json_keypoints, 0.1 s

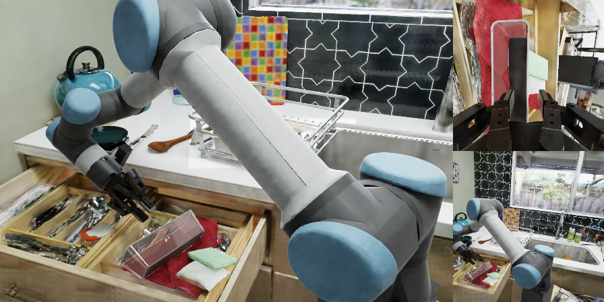R 523 140 201, -77 -29 -56, -52 -21 83, 34. Camera -221 538 749, 68 -60 -43, -66 -75 0
{"arm": {"points": [616.0, 175.7, 268.3, 537.0, 146.1, 178.8, 509.1, 134.7, 223.4]}}

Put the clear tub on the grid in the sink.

{"arm": {"points": [607.5, 172.6, 263.3, 528.6, 143.0, 173.8, 500.5, 131.6, 218.5]}}
